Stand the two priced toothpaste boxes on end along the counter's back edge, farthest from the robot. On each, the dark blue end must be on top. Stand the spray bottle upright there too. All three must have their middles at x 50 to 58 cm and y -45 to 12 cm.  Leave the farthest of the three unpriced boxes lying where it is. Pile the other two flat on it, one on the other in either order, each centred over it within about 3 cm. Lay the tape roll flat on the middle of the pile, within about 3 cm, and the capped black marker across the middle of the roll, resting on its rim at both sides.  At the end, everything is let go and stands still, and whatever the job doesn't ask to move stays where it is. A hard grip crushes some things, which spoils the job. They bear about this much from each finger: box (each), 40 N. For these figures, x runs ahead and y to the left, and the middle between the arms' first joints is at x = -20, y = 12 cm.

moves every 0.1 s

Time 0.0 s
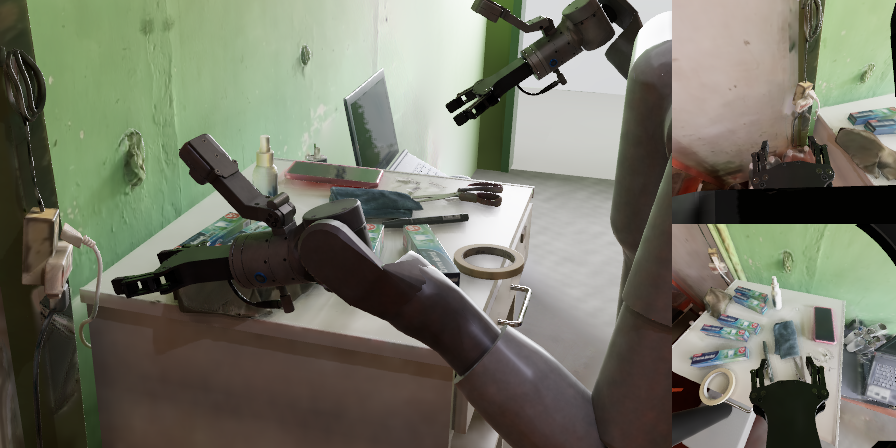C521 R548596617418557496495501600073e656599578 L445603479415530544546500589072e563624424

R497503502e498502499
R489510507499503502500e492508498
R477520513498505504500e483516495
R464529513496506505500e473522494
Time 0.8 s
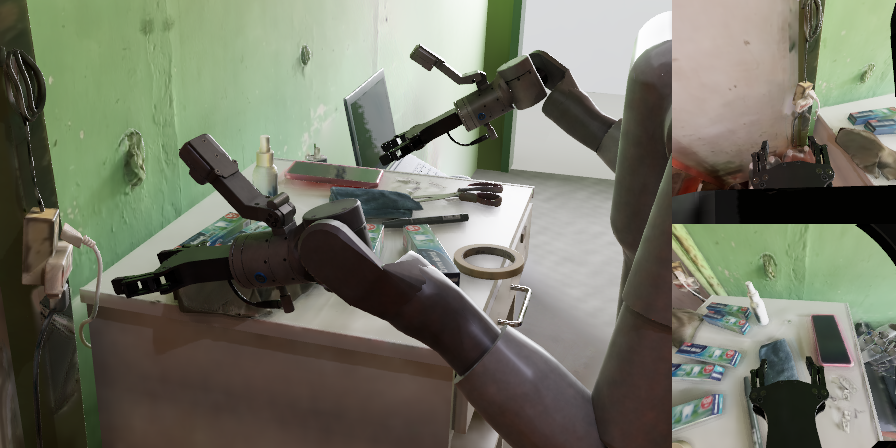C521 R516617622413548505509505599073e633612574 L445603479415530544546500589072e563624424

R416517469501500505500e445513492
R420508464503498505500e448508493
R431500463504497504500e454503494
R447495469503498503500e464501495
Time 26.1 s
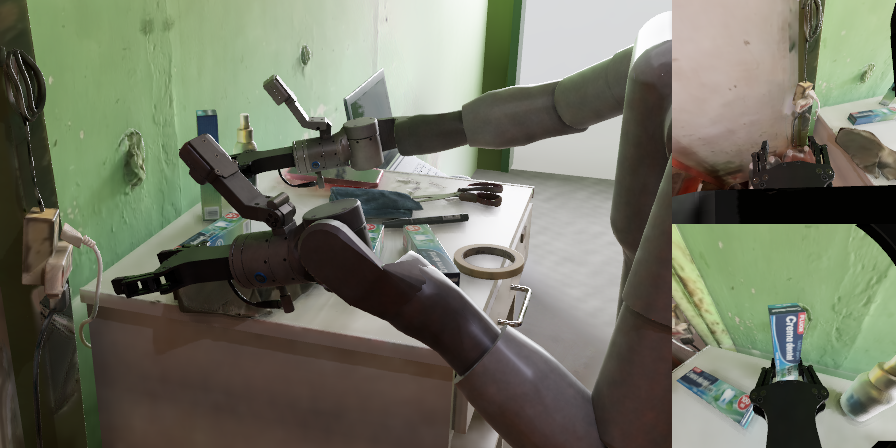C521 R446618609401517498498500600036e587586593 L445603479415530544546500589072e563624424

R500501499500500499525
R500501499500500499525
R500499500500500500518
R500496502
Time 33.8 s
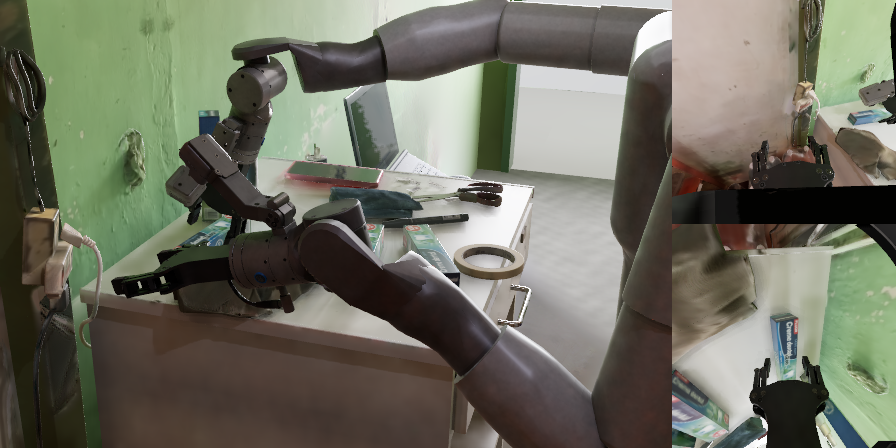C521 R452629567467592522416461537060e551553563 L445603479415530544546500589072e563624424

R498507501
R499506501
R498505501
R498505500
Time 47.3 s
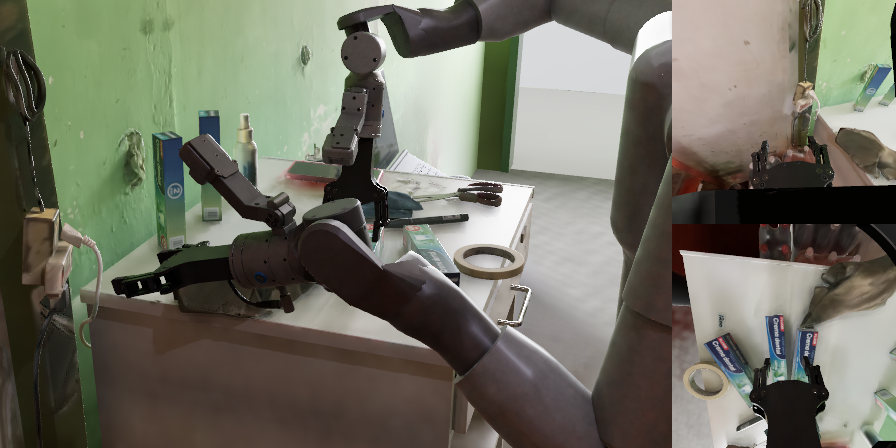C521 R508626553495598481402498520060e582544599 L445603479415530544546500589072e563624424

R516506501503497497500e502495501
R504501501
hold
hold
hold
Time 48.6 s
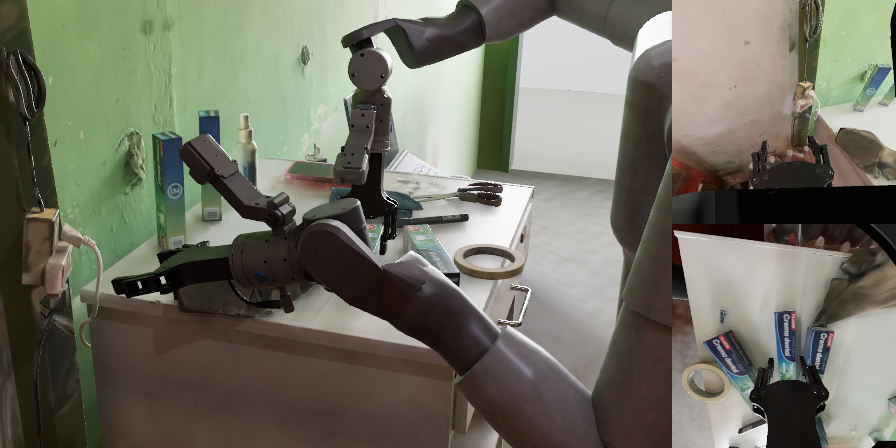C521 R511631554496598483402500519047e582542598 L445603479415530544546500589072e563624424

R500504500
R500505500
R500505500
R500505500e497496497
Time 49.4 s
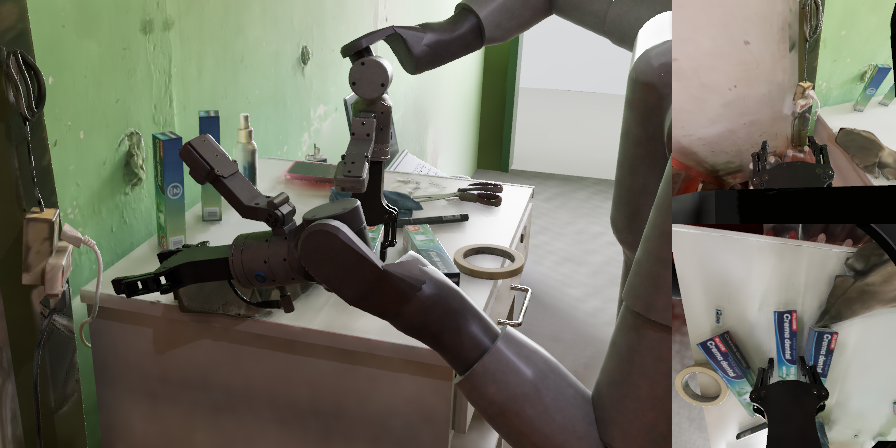C521 R511634555496598483402500519047e581541598 L445603479415530544546500589072e563624424

R500504500
R500502499
hold
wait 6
R500500500500500500490
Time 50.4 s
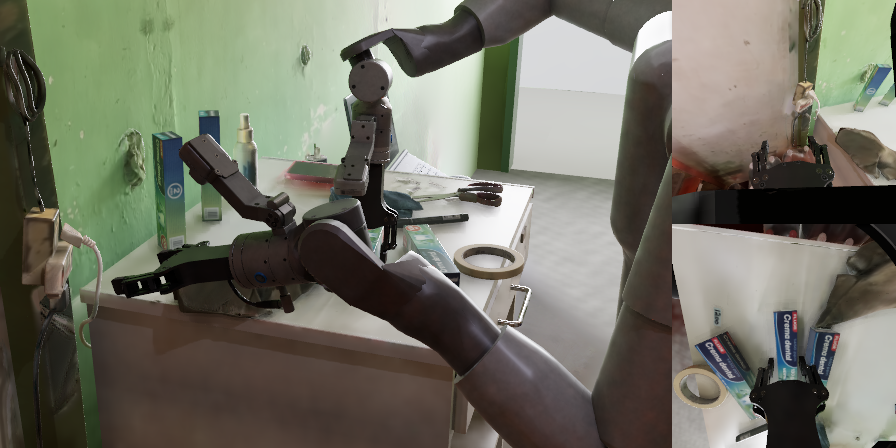C521 R511635554496598482402500519047e581541598 L445603479415530544546500589072e563624424

R500500500500500500490
R500500500500500500481
R500500500500500500481
R500500500500500500481
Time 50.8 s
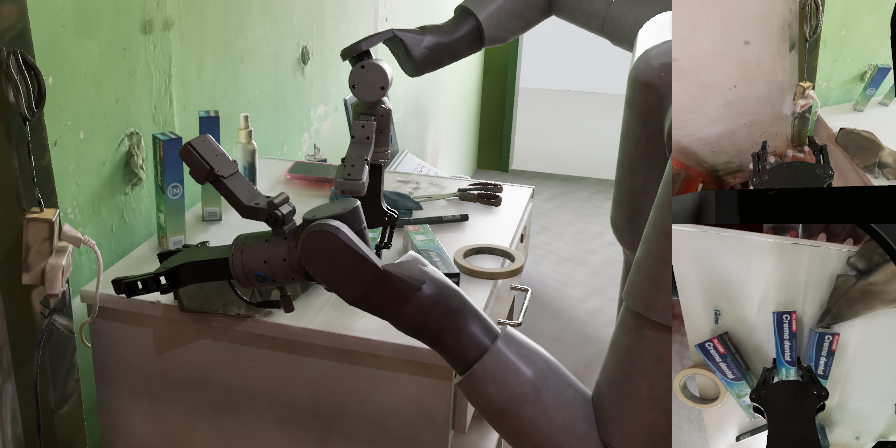C521 R511635554496598482402500519031e581541598 L445603479415530544546500589072e563624424

R500500500500500500481
R500500500500500500490
R500500500500500500490
R500494501500500500490
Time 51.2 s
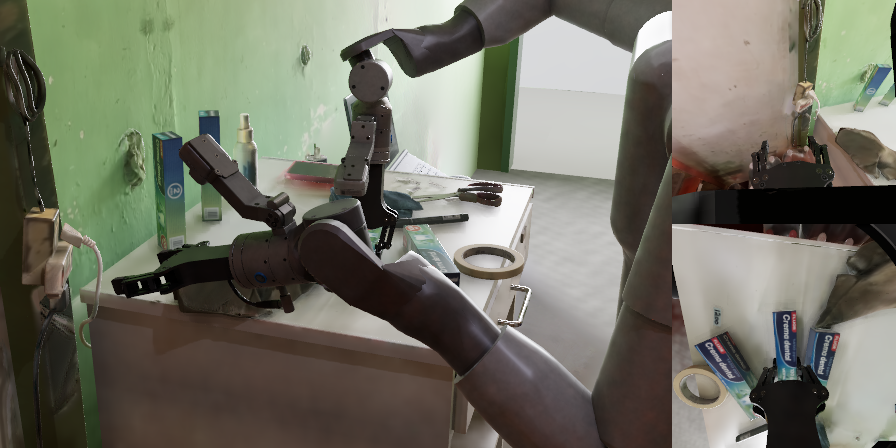C521 R511635554497598482402500519030e581541598 L445603479415530544546500589072e563624424

R500488501
R500484502
R499484502500501500490
R499484502
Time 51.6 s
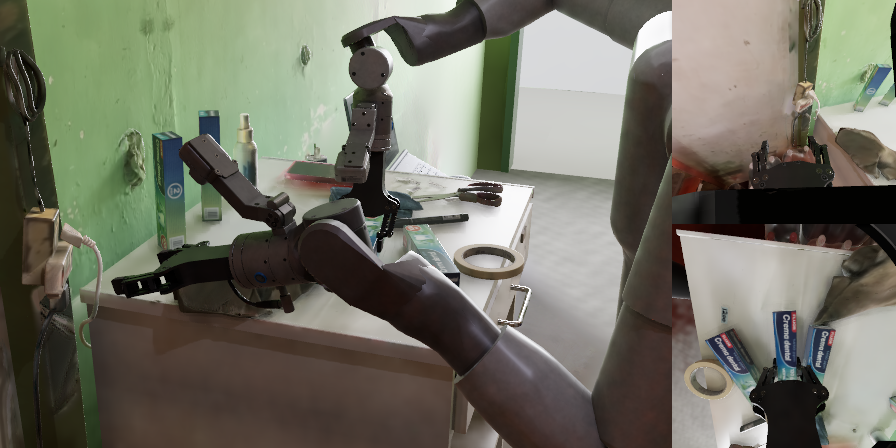C521 R511630555497598483402501519030e582539598 L445603479415530544546500589072e563624424

R499485506500503501490
R500487509500506501490
R495491510499505500490e503490499
R490494509499503500490e497490495
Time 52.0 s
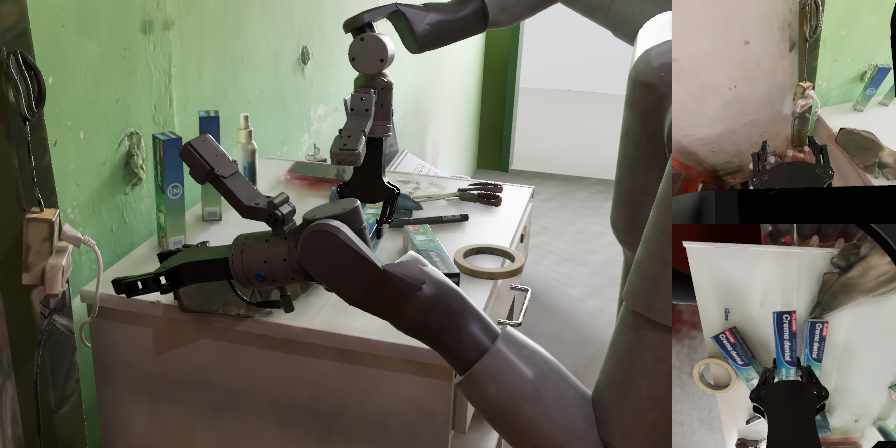C521 R511626557497598481403501524030e584537598 L445603479415530544546500589072e563624424

R486495512501503501490
R488496510
R489496509500502500490
R490497508
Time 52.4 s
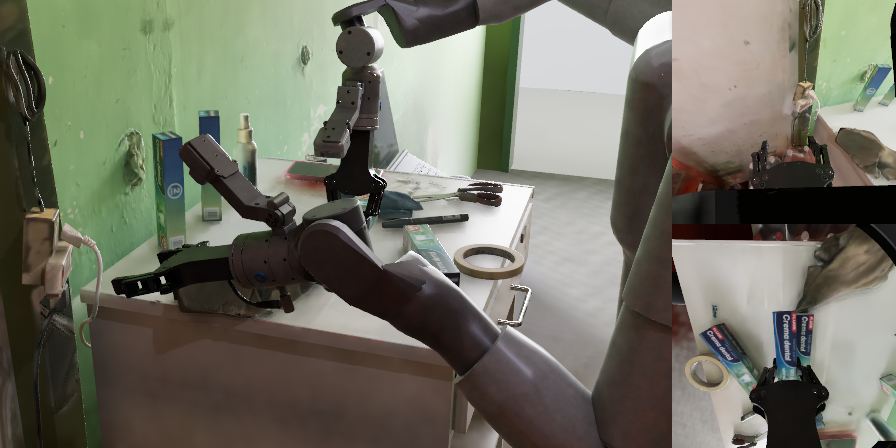C521 R506624561495598482404500528030e581535597 L445603479415530544546500589072e563624424

R491498507500502500490
R493498506
R496499504e497492496
R495499503500501500490e497491495
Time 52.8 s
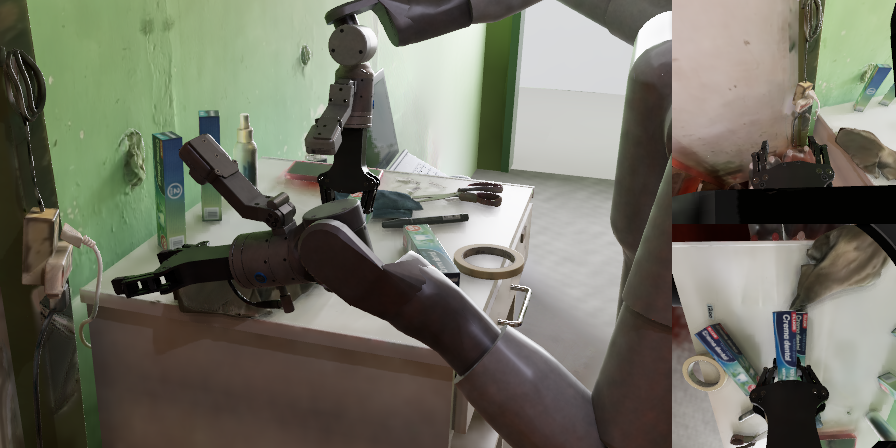C521 R504624563496598482404501529030e580534595 L445603479415530544546500589072e563624424

R493498506
R492498506501501501490
R494499505
R496499504500501500490
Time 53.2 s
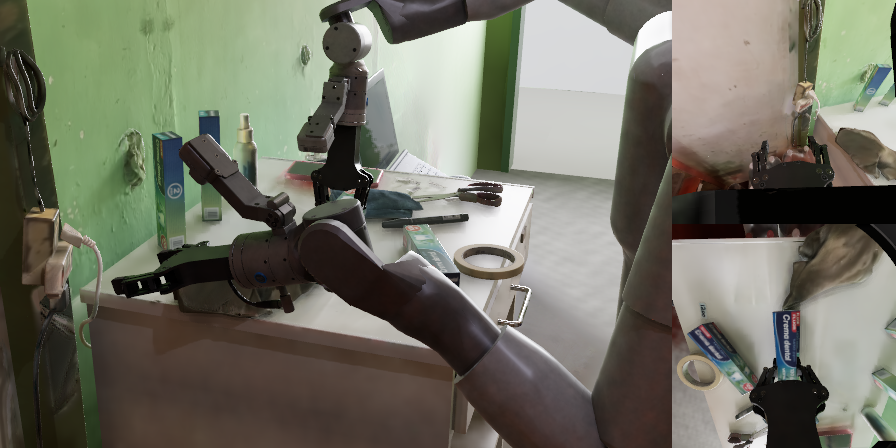C521 R501624565495598483405500531030e578533594 L445603479415530544546500589072e563624424

R496500503
R496500503e497494496
R496499502e497493495
R496498504
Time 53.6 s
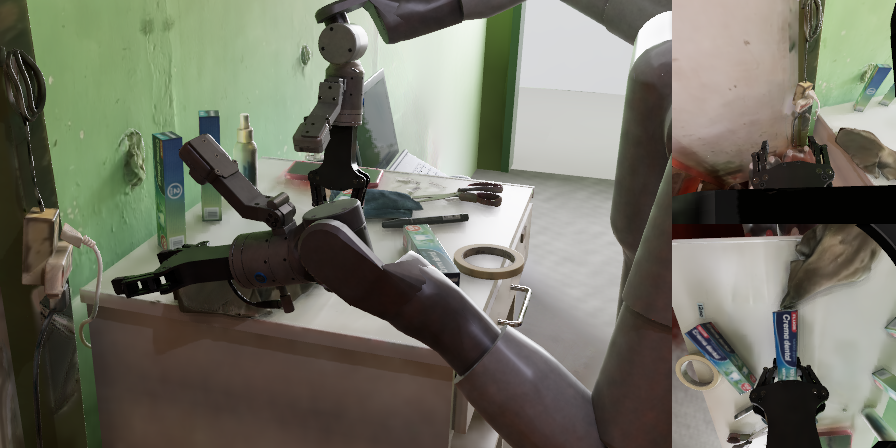C521 R500624565495598483405501531030e577532593 L445603479415530544546500589072e563624424

R497500502
R498502502500501501490
R499504502
R500504501
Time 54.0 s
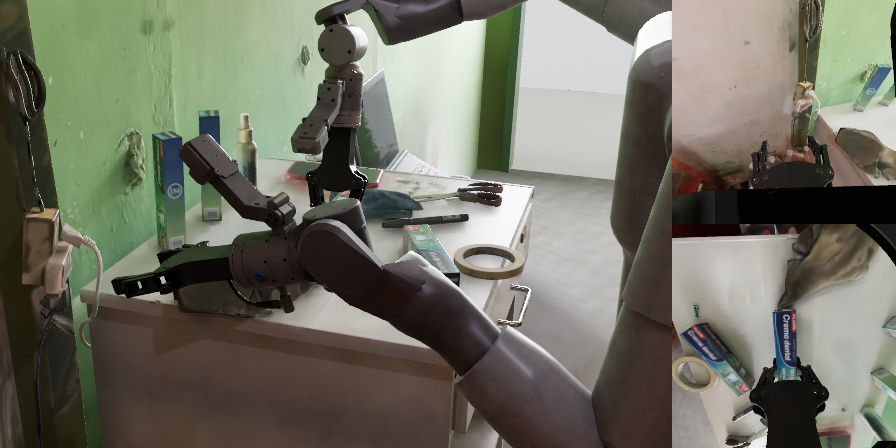C521 R500625566494598483405500532030e577533593 L445603479415530544546500589072e563624424

R500504501
R499504501
R499504501
R499503501
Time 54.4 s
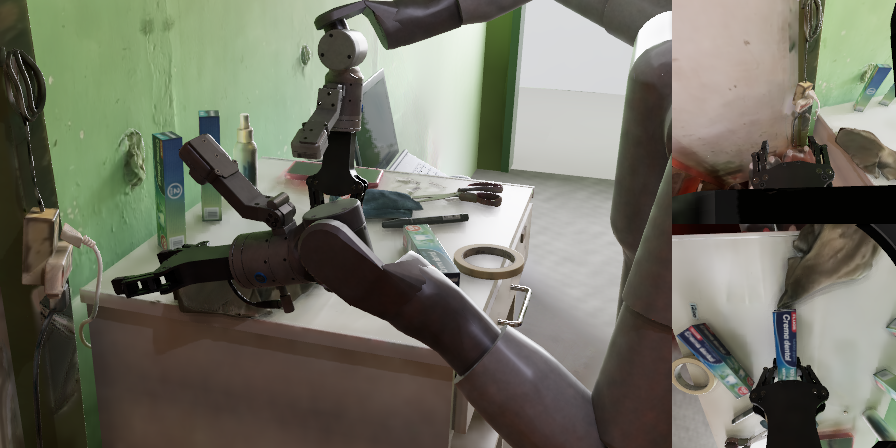C521 R500627566494598483405500532030e577533593 L445603479415530544546500589072e563624424

hold
hold
hold
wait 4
R500500500500500500528
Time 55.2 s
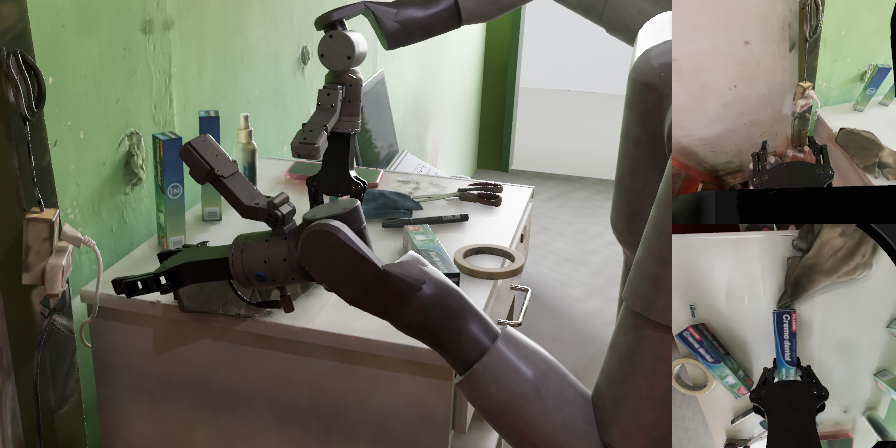C521 R499627566494598483405500532033e576534593 L445603479415530544546500589072e563624424

R500500500500500500528
R500500500500500500521
R500500500500500500505
hold
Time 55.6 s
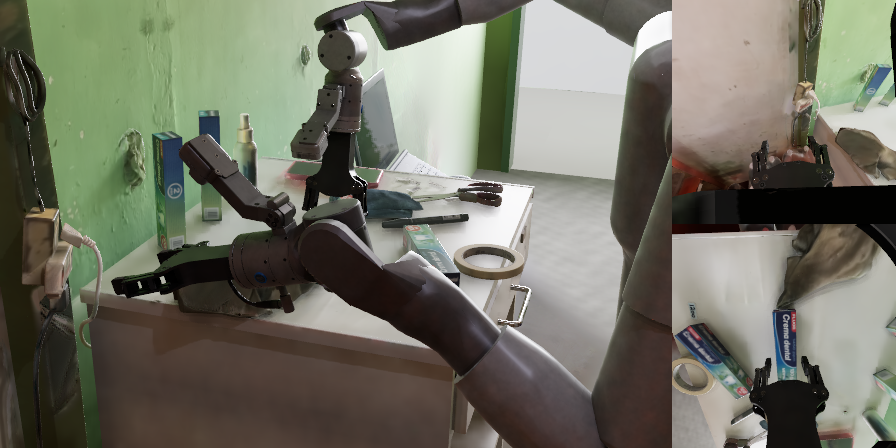C521 R499627566494598483405500532057e576534593 L445603479415530544546500589072e563624424

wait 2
R501494500
R501488500
R502485500
R502484500
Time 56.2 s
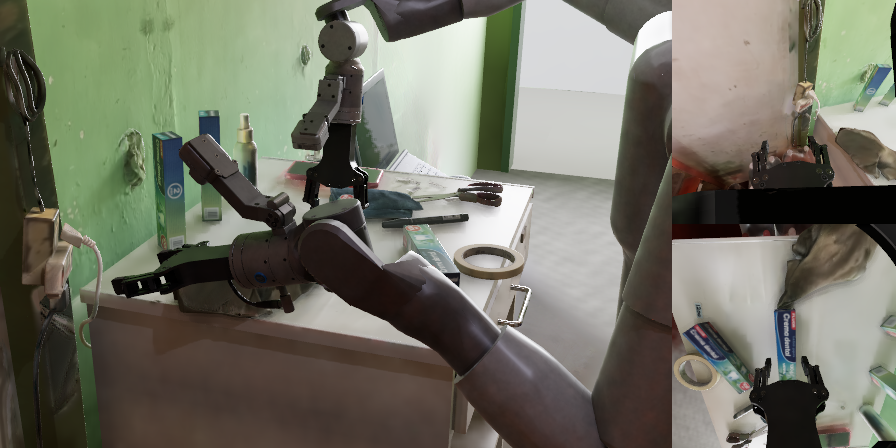C521 R500623566494598483405500532057e577532593 L445603479415530544546500589072e563624424

R502484500
R502487500
R504487499
R506486499
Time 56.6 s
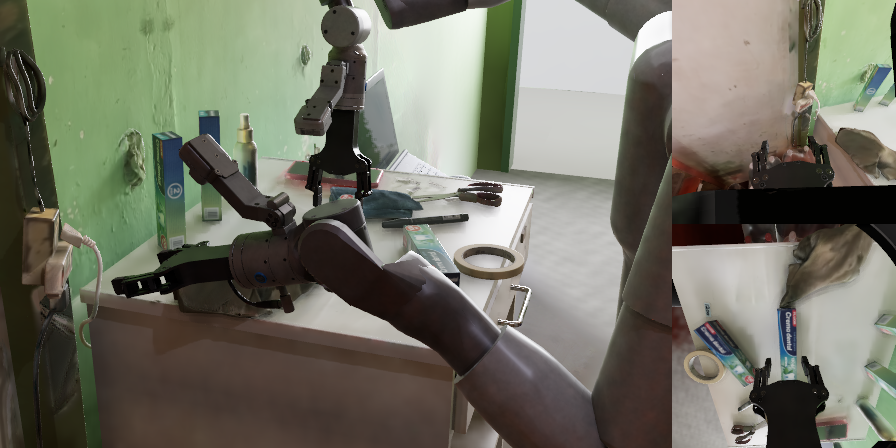C521 R501617566494598483405500532057e579529593 L445603479415530544546500589072e563624424

R507486499e507488500
R507486499e507488500
R507486501
R508486500
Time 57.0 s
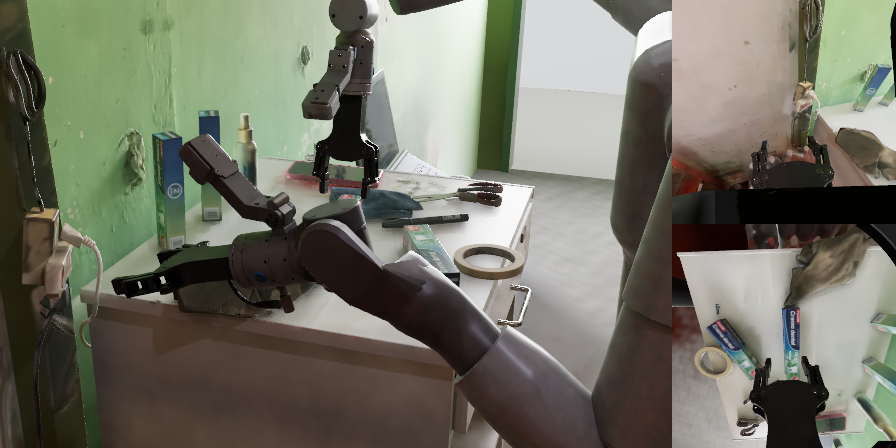C521 R504612565494598483405500532057e582525593 L445603479415530544546500589072e563624424

R508486500
R507488500
R506490500
R506491500
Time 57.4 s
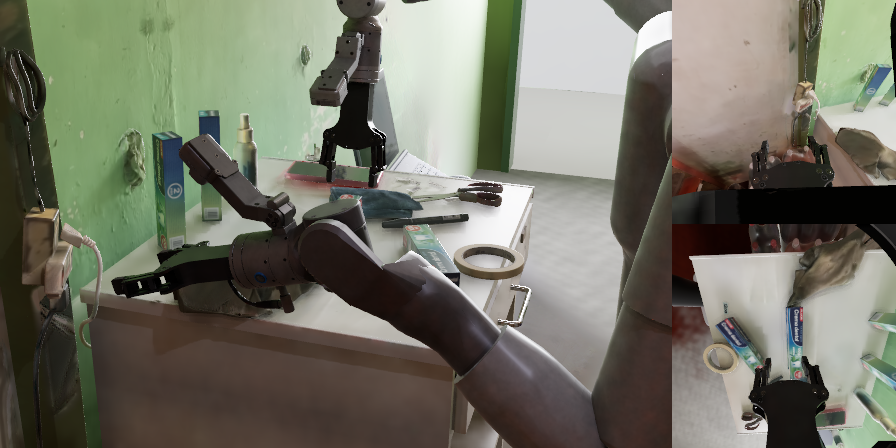C521 R506608565494598483405500532057e585523594 L445603479415530544546500589072e563624424

R504495501
R502498501
hold
hold
R508507503501496499500e503502503
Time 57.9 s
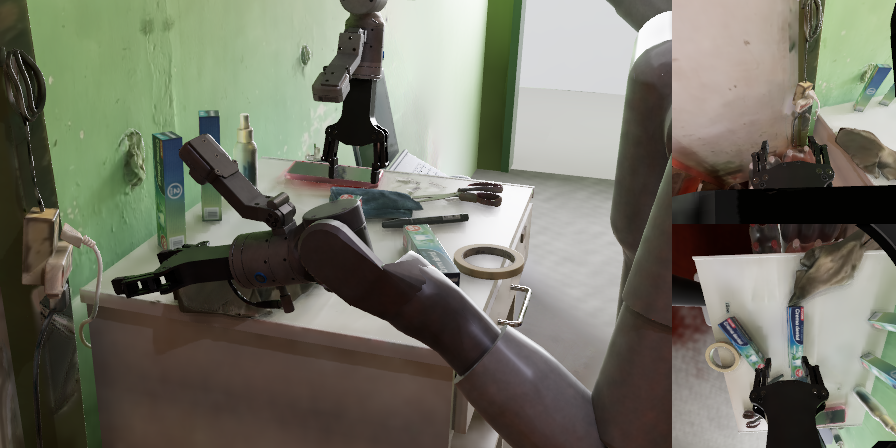C521 R507607565494598483405499531057e587523595 L445603479415530544546500589072e563624424

R526526506503486499500e512506510
R549544503503476499500e523511517
R565551493500470498500e529514519
R564544484497471498500e528514517
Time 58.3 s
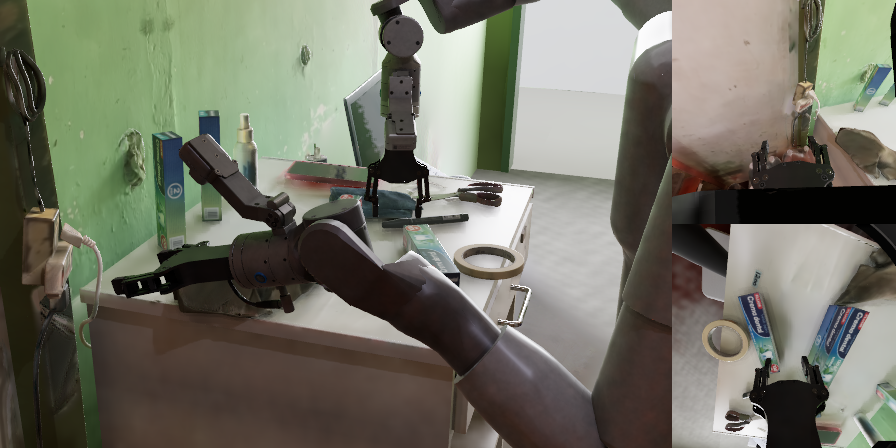C521 R526623565500599485400499495057e594527600 L445603479415530544546500589072e563624424

R546527484496480499500e520510511
R521511491497492499500e509504505
R504502497
hold
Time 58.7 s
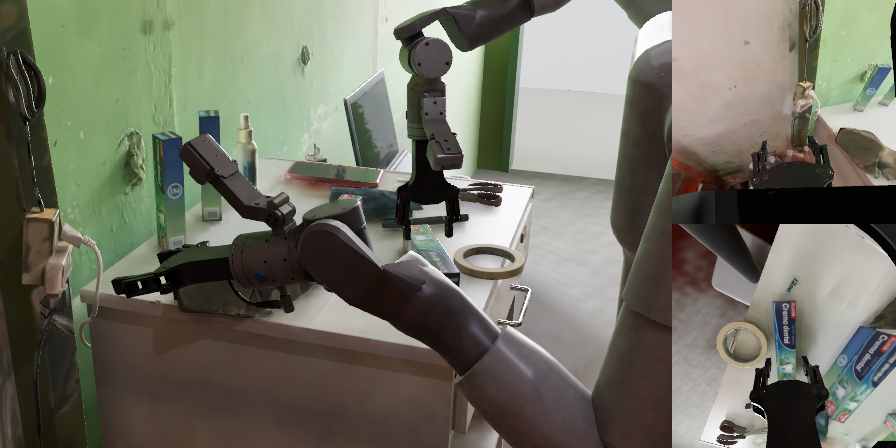C521 R535628562503598482401500483057e599529602 L445603479415530544546500589072e563624424

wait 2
R499503500
R500506500
R501508500
R501508500e501514505
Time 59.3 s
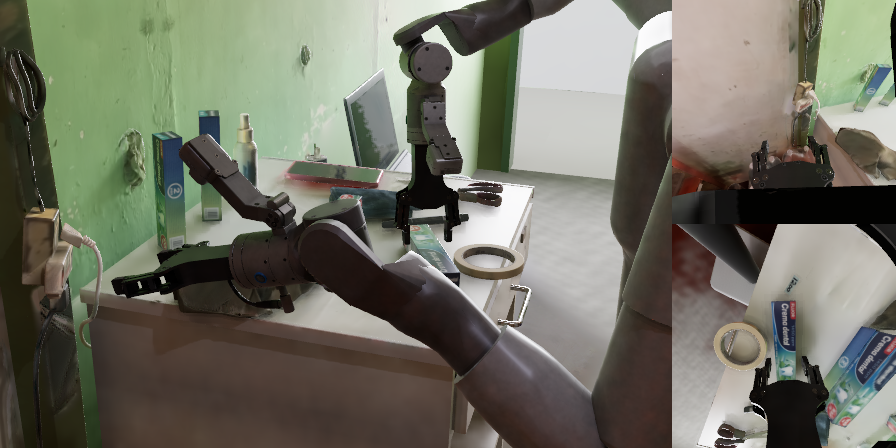C521 R535630562503598482401500483057e598530603 L445603479415530544546500589072e563624424

R500507500e502516506
R500505498
R501505500
R500504501
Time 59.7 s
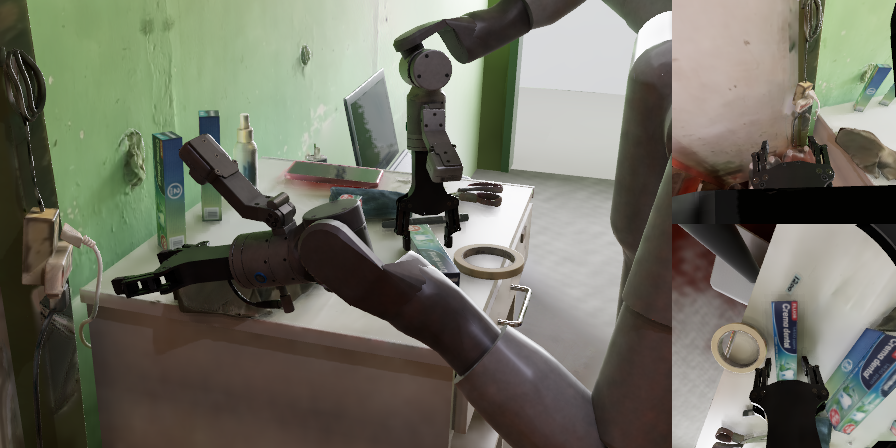C521 R535633562503598482401500483057e598534604 L445603479415530544546500589072e563624424

R500504501
R500505501
R500505500e500508502
R500505500e500508502
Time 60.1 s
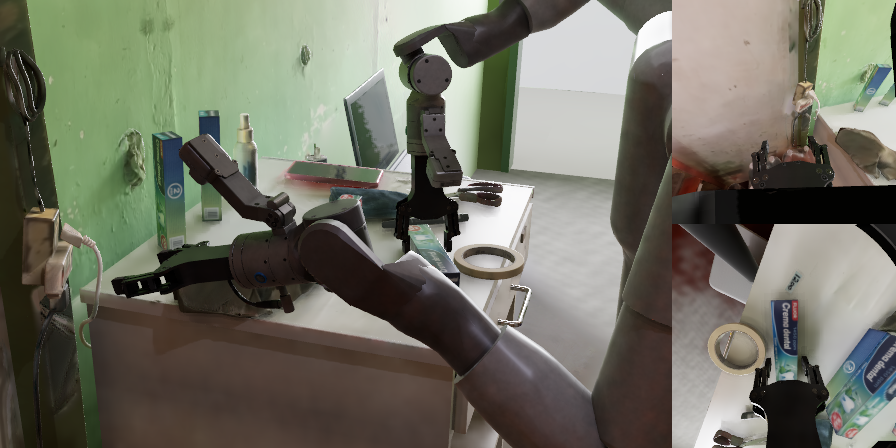C521 R535634562503598482402500483057e598535604 L445603479415530544546500589072e563624424

R500504500
R500504501
R499504501
R500505500
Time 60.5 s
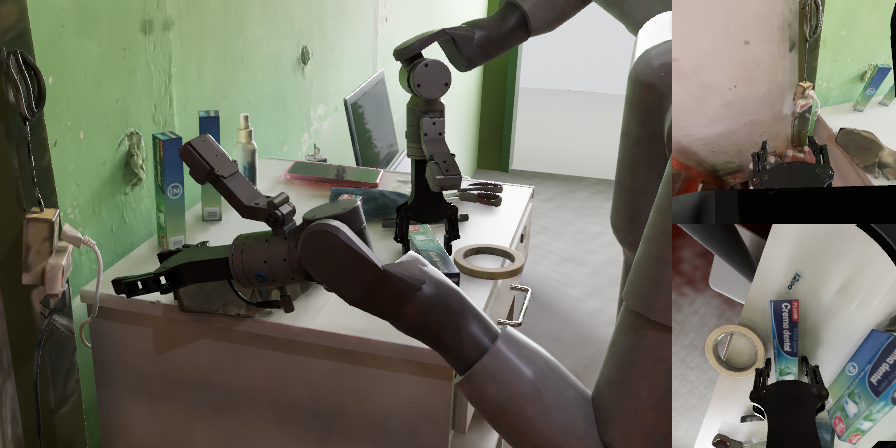C521 R535636562503598482401500483057e598536604 L445603479415530544546500589072e563624424

R500504500
R500502500
hold
hold
hold
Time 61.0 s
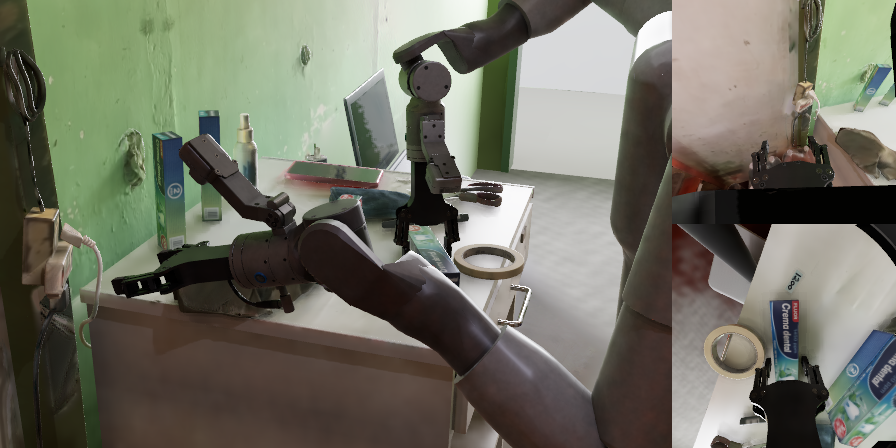C521 R535637562503598482401500483057e598537604 L445603479415530544546500589072e563624424

R500501501500500500490
R500501501500500500490
R500500500500500500481
R500500500500500500481
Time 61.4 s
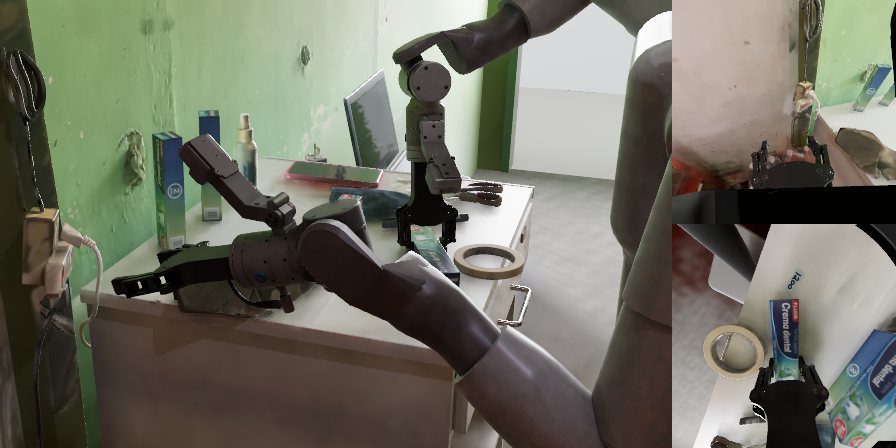C521 R535637562503598482401500483041e597537604 L445603479415530544546500589072e563624424

R500500500500500500481
R500500500500500500481
R500500500500500500481
R500500500500500500481
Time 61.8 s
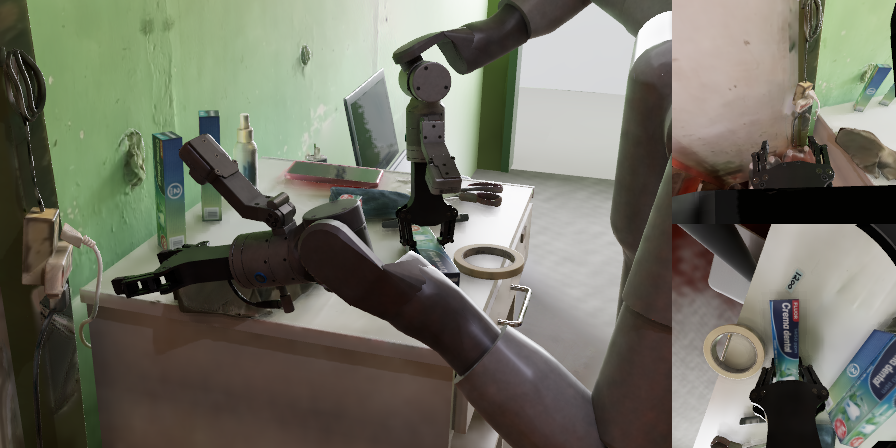C521 R535637562503598482401500483035e597537604 L445603479415530544546500589072e563624424

R500500500500500500490
R500500500500500500490
R499494500500501500490
R499488500
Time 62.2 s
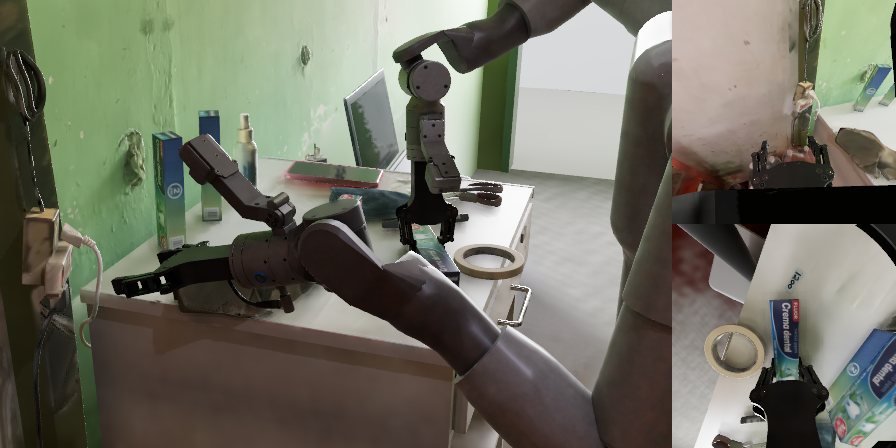C521 R535636562503598482401500484035e598536604 L445603479415530544546500589072e563624424

R497484500
R497483500500502501490
R497485500
R494486499500503500490
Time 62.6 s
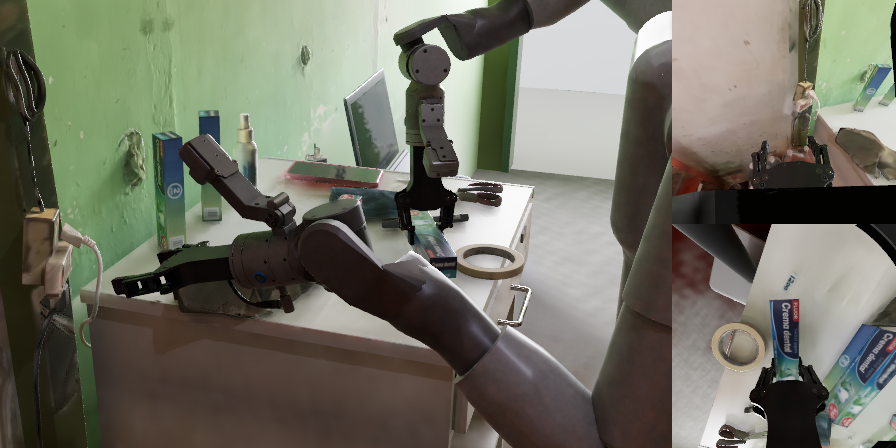C521 R534630562503598482401500486035e599535604 L445603479415530544546500589072e563624424

R491487500500505500490
R488487501500506501490
R489487501500507501490
R489487501500507500490
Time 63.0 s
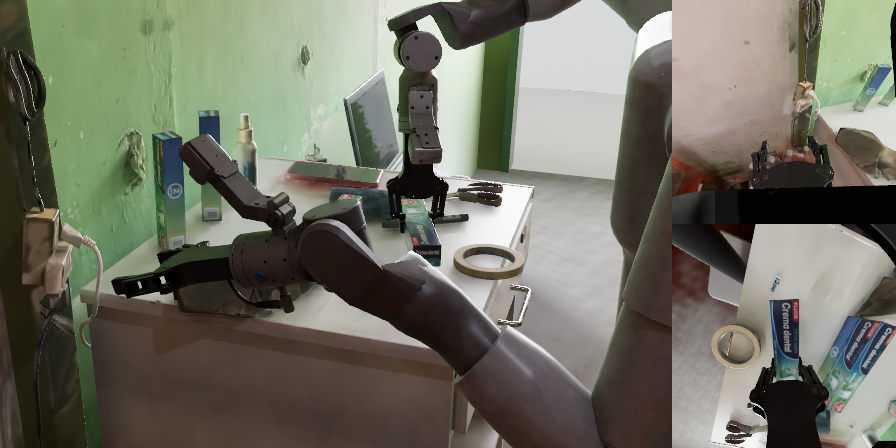C521 R530626563501598482400500496035e598533604 L445603479415530544546500589072e563624424

R491489501500505500490
R489491501500504501490
R487491502500505500490e493491495
R486491502500505500490e492490494
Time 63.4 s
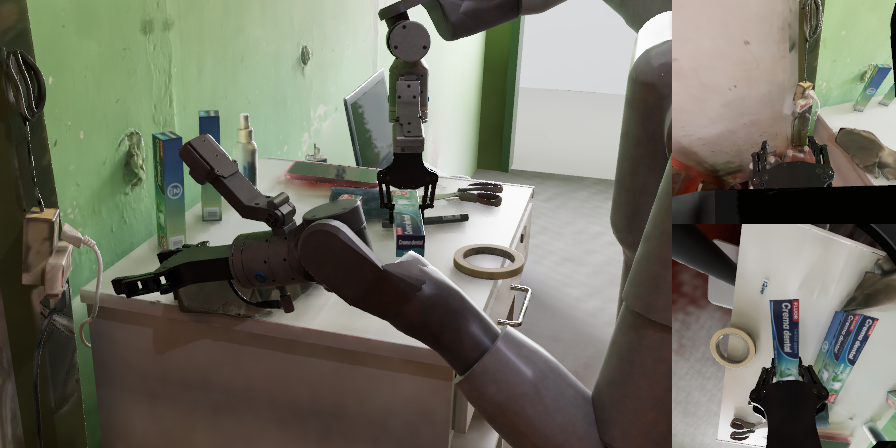C521 R526622563500598482400501503035e596531602 L445603479415530544546500589072e563624424

R486491504500505501490
R487492503500505501490
R486491503500506500490
R486491502500505500490
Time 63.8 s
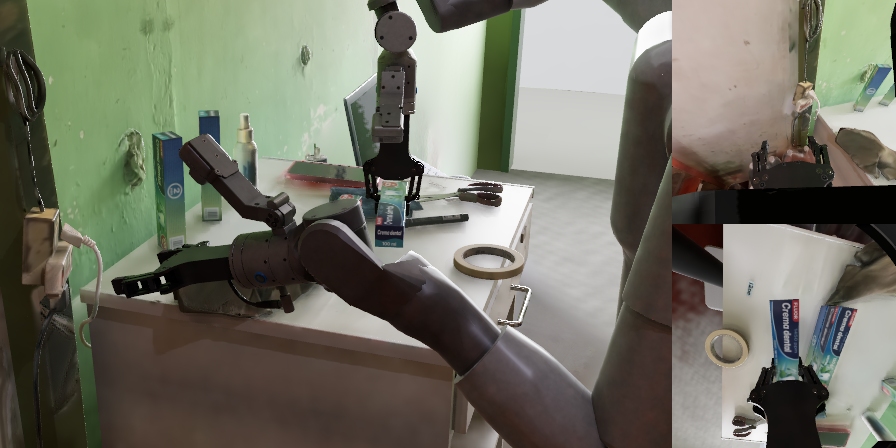C521 R520619565498598482401500510035e593529601 L445603479415530544546500589072e563624424

R490494502500503500490
R490495501500503500490
R488494502500504500490e492493494
R486493502500504500490e491492493
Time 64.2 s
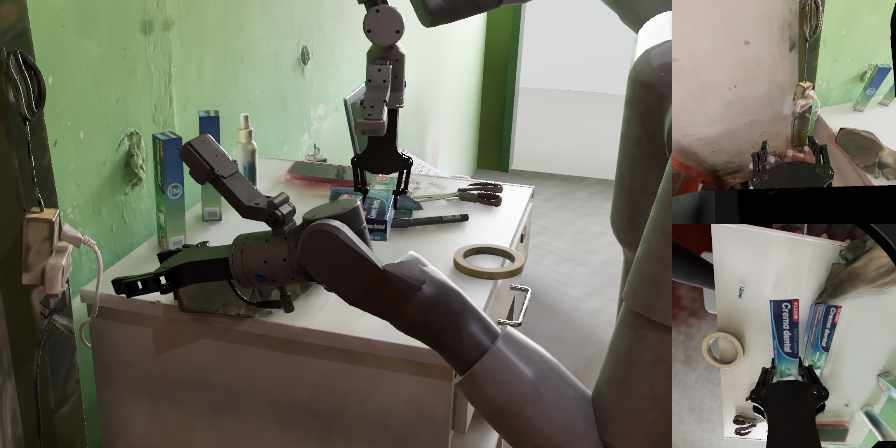C521 R516617565498598482401500515035e590528599 L445603479415530544546500589072e563624424

R486493504500504501490
R486493504500504501490
R486494503500504500490
R486494502500504500490
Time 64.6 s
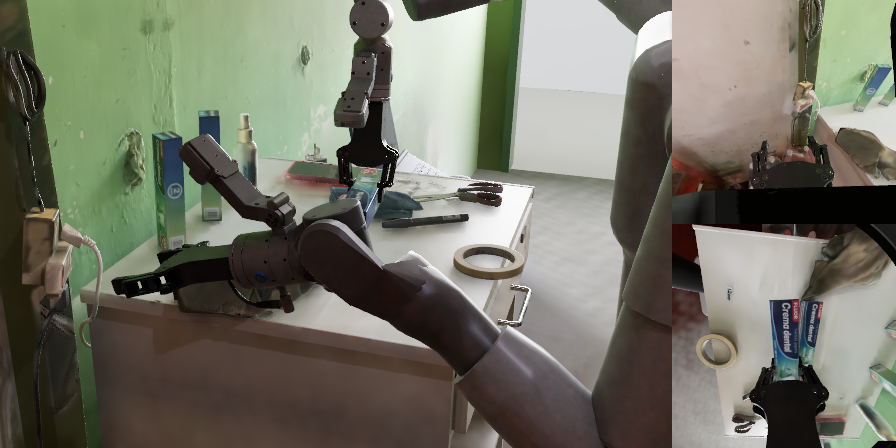C521 R511615567496598483402500521035e587527597 L445603479415530544546500589072e563624424

R488494502500504500490
R489495502499503500490
R488496501499503500490
R489496501500503500490e491494492
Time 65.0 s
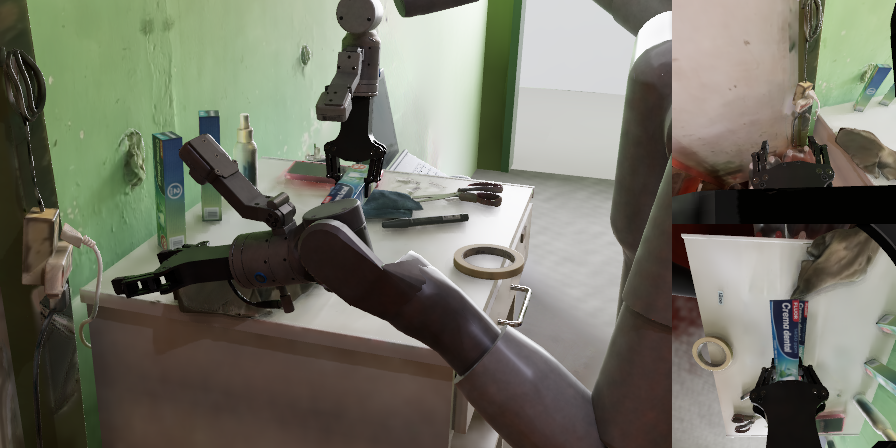C521 R506614568495598482403500526035e584527595 L445603479415530544546500589072e563624424

R490496501500503500490e492494492
R491496504
R492497503500502500490
R495498500
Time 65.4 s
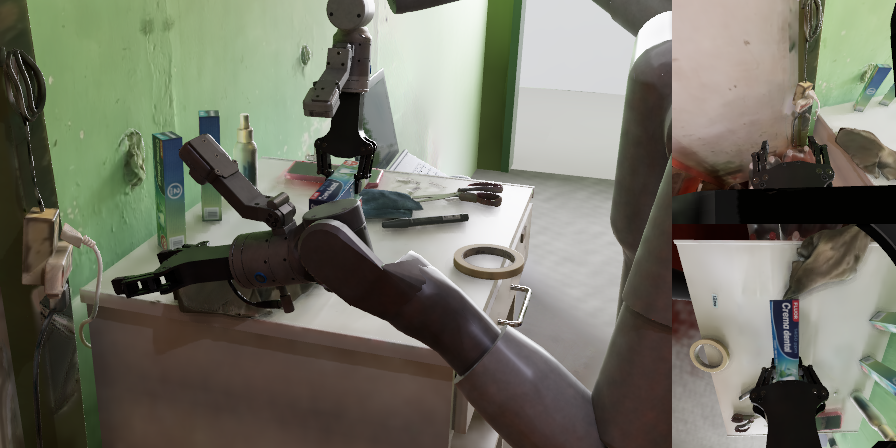C521 R503613569495598483404500529035e582526593 L445603479415530544546500589072e563624424

R496501500
R496503499500501500490
R497504499
R497504499
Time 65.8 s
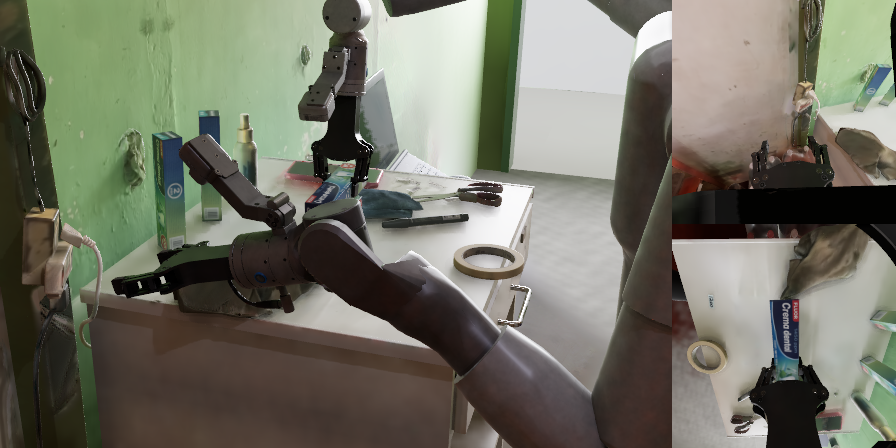C521 R502614569495599484404500530035e580526593 L445603479415530544546500589072e563624424

R497502500499501500490
R498502499
R498503499
R499503498
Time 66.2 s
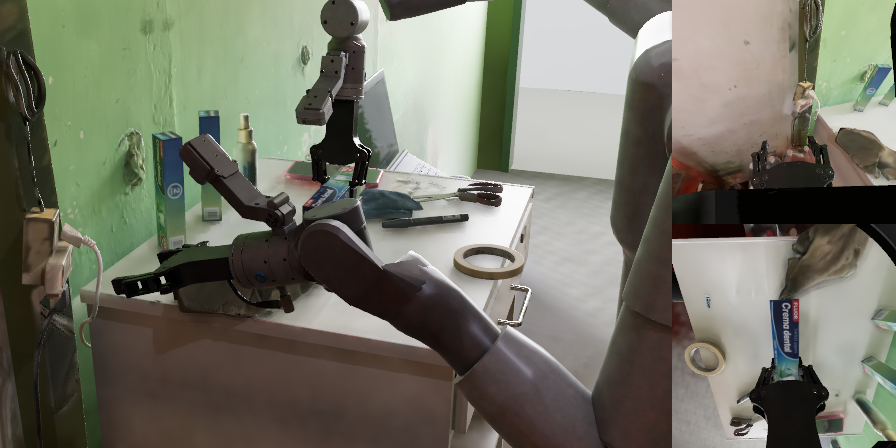C521 R501616570495598483405500530035e580527592 L445603479415530544546500589072e563624424

R499503498
R499503498
R500504498
R500503498
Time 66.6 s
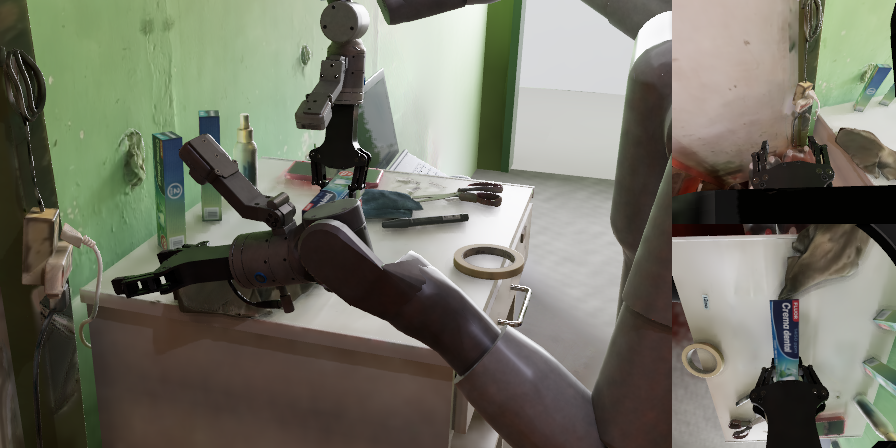C521 R501617570495598483405500530035e579528593 L445603479415530544546500589072e563624424

R500503498
R500504499
R500503499
hold
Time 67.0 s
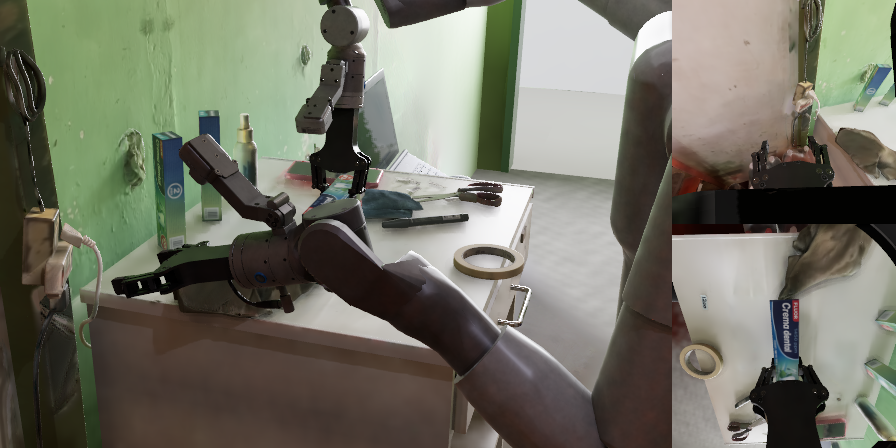C521 R501619569495598483405500530035e579529593 L445603479415530544546500589072e563624424

hold
hold
hold
R500500499500500500523
R500500499500500500523
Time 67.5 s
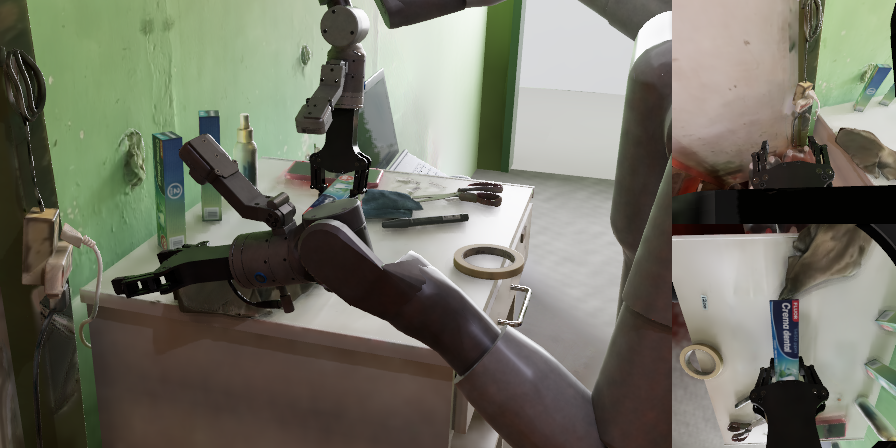C521 R501619569495598483405500530047e579529593 L445603479415530544546500589072e563624424

R500500500500500500516
hold
hold
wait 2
R501494500
